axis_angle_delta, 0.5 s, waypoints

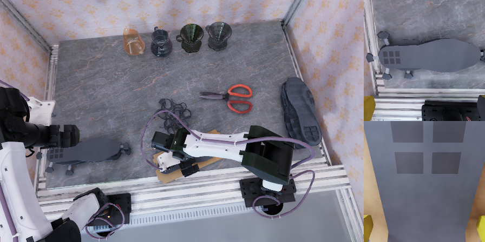R 141 -11 22, 0 -2 -100, 96 29 -1, 92. L 205 363 257, 22 6 -97, -4 -100 -8, 92. Camera -4 3 878, 33 -2 -94, -11 -99 -2

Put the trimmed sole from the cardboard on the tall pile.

right position: 0.1 0.1 -0.3; rotation: 0.84 0.11 0.54 0.4; gripper: 2.6
left position: -0.1 0.0 0.0; rotation: 0.04 0.27 -0.96 0.8; gripper: 9.3
